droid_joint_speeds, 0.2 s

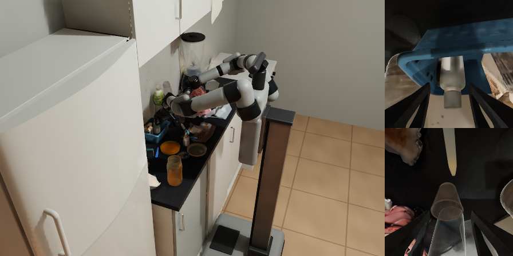R joints -55 51 -66 -94 -32 6 -69, 485 -235 68, 12 -16 -98, 84 55 1, 55. L joints -64 5 -75 -64 -69 -27 -45, 554 -70 85, 48 -9 -87, 16 99 -1, 52. Camera -282 1478 1236, 31 -77 -56, -93 -37 0

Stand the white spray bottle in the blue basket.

[-0.18, 0.18, -0.23, -0.49, -0.10, 0.06, 0.06, 0.38, -0.28, 0.50, -0.14, -0.77, 0.38, 0.14, -0.24, 0.42]
